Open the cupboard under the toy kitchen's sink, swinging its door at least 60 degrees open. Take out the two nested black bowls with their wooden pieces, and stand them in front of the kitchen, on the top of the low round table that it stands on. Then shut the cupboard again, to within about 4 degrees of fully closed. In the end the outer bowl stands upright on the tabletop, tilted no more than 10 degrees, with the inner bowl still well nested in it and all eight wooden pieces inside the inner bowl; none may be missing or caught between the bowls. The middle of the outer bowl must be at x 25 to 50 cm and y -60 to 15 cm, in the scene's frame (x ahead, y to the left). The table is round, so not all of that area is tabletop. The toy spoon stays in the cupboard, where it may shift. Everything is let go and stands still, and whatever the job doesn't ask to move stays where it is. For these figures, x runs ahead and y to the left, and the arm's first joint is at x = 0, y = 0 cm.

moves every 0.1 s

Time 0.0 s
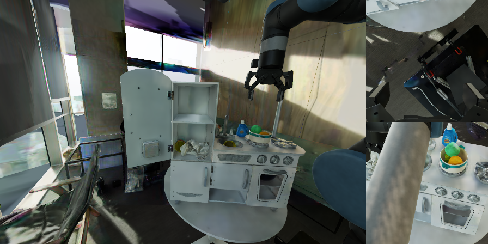C513 R576505365499600496597500474085

R502509503502499500500
R503517506504499499500
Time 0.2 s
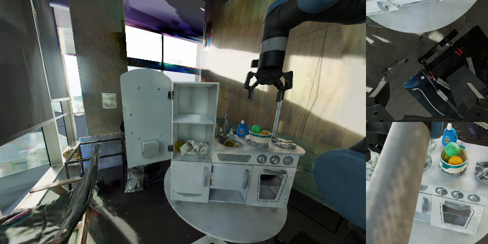C513 R576505365499600496597500474085

R506534511507498499500
R508543513509498498500
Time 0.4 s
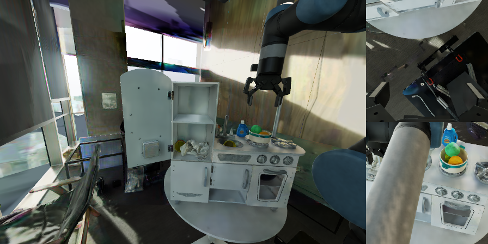C513 R576510367499600500597501475085

R512559517512496498500
R513566520514496497500
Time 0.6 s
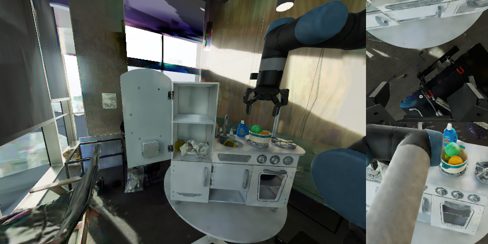C513 R578519370500600508597501477085

R515574522515495497500
R514575522515496497500
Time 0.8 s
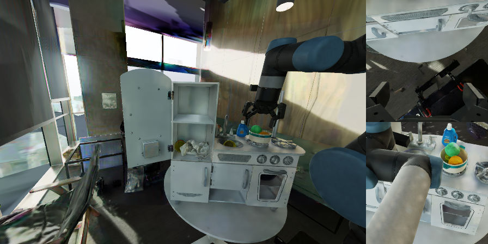C513 R581535376502598520598502481085

R514574521515495498500
R513571520514496498500
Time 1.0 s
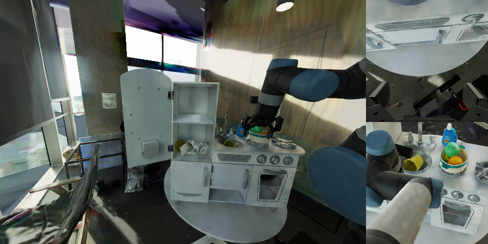C513 R583545379503596528599502483085

R513565517513496498500
R512560515511497498500
